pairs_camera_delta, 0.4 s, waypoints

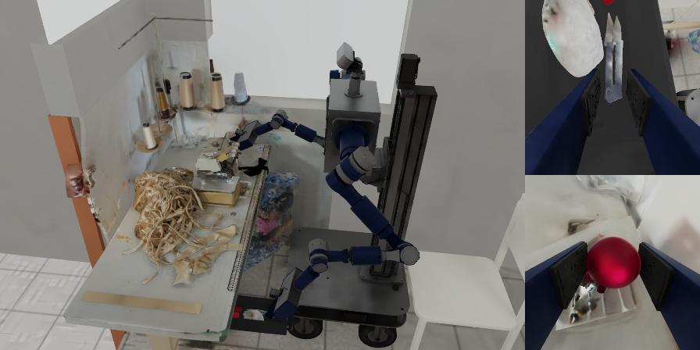R -162 -163 2371, -74 26 62, 30 -69 65, 46. L 28 474 1606, -49 64 60, 26 -55 80, 25. Camera 1232, 0 -83 -56

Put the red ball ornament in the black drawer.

R: position x=+1 y=-8 z=-5 rotation rx=-0.1 ry=-0.2 rz=+0.2 grip=-45 | L: position x=+11 y=-16 z=-14 rotation rx=+0.0 ry=-0.1 rz=+0.0 grip=-1
